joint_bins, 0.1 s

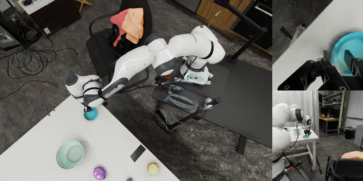R joints 49 62 -9 -57 20 118 7, 576 -539 29, 14 10 -98, 88 45 17, 34. Camera 679 -147 1062, -32 -14 -94, -42 91 0

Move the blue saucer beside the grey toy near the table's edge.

128 128 128 128 128 128 128 97
